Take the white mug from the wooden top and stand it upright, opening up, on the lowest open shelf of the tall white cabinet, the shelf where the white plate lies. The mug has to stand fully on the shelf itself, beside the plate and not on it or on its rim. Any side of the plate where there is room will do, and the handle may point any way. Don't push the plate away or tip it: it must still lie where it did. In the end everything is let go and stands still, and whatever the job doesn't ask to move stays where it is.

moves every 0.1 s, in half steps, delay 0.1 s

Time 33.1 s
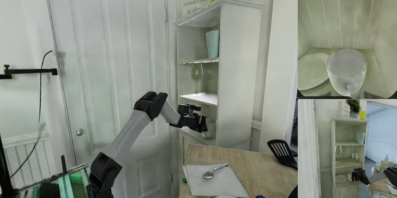C512 R578598471586525545546501411064

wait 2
R492498495498500498509
R487498491498500498509
R474498481498500500505
R461498472
R447482467
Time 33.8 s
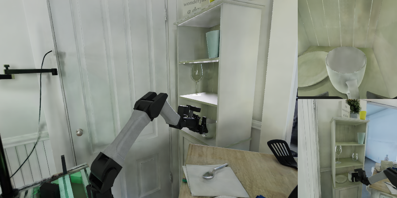C512 R577602470585527545547500412074

R443448468505500494500
R444422472509500491500
R444416478509500491500
R455434488507500493500
R459446486505502494500
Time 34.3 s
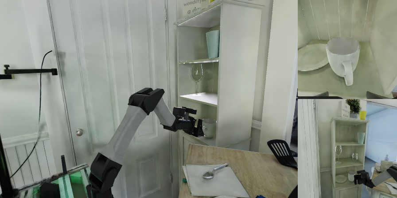C512 R568600463585528546548499412074

R462454482504502496500
R464454480504504496500
R467448485507504495500
R471446489507502495500
R471450489507502495500
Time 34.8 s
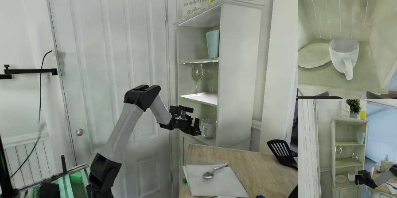C512 R563598460584528545548499412074

R475456490507502495500
R473458489506502497500
R471460489504502496500
R473458489506504497500
R477460492506504497500
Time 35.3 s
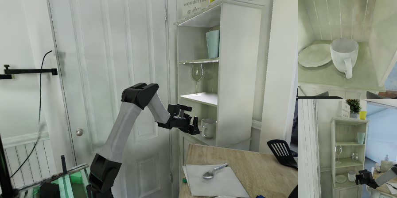C512 R561595459584528546548499412074

R480464494506504497500
R483468492504502496500
R483470492504502496500
R482470494504502496500
R484468494506502497500
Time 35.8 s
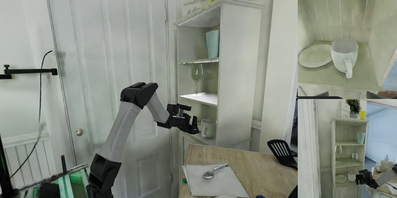C512 R560595459585528545548499412074

R490468499506502497500
R494478499504502496500
R498492498
R498506498
R498508498
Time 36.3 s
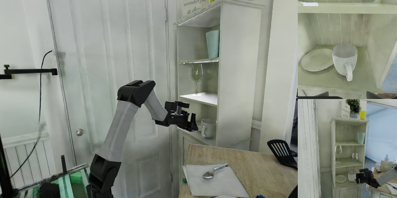C512 R559590458586525545547500412074

R500506500
R500504500
hold
R500504500
hold
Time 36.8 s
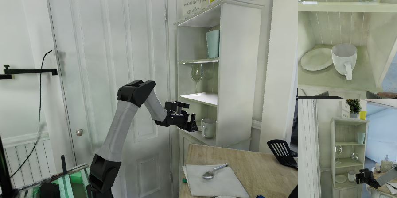C512 R559590458586525545547500412074

hold
hold
hold
hold
hold
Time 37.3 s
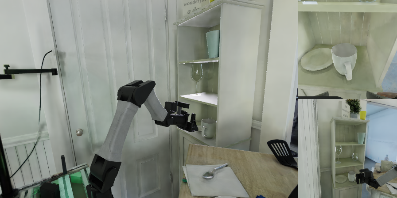C512 R559590458586525545547500412074

hold
hold
hold
hold
hold
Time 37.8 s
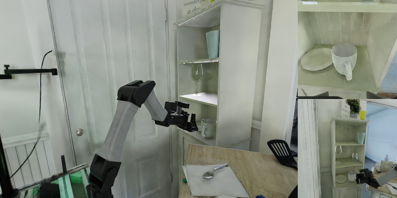C512 R559590458586525545547500412074

done
